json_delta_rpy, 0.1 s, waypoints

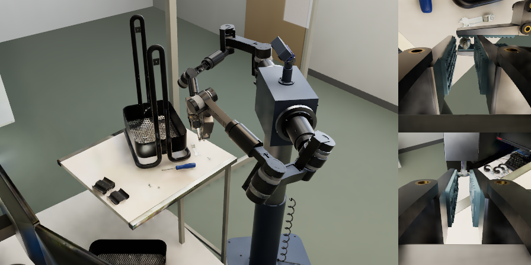R 365 11 159, -6 86 -50, 100 7 1, 11. L 362 35 188, 3 -50 -86, 6 -86 50, 17. Camera 539 1559 1251, -9 -82 -56, -99 10 0

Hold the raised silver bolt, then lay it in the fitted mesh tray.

{"right": {"position": {"x": -0.4, "y": -0.2, "z": 0.0}, "rotation": {"roll": -0.2, "pitch": -0.1, "yaw": -0.2}, "grip": 0.00}, "left": {"position": {"x": 0.6, "y": 0.3, "z": -0.2}, "rotation": {"roll": 0.2, "pitch": 0.1, "yaw": -0.5}, "grip": 0.25}}
